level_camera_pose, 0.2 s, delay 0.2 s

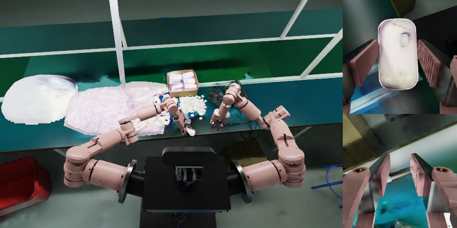R 282 1123 522, 0 100 0, -96 0 29, 26. L 119 1189 528, 44 88 -17, -34 -1 -94, 47. Camera 1214, 0 88 48, 100 0 0
R571781381500600500404500529026 L530797382544588483466499406047

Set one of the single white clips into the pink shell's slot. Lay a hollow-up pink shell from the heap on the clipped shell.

R571781381500600500404500529025 L530797382544588483466498406063
